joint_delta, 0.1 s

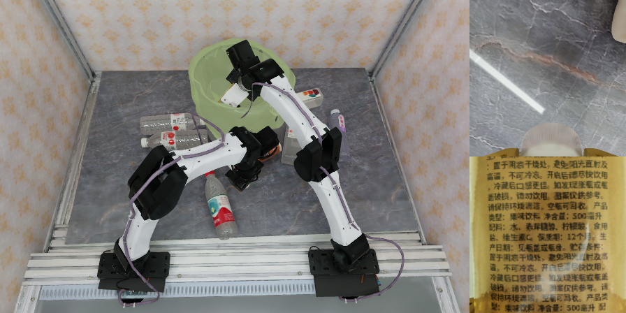R joints 33 141 149 -61 17 -115, 532 -22 186, 63 6 -78, 46 77 43, 56. L joints -49 117 92 -61 1 -98, 238 -22 58, 2 -6 -100, 72 -69 5, 28. Camera -151 37 947, 48 -3 -88, -2 -100 2

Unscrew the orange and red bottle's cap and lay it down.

R495547504512475505460 L497535472525488488472
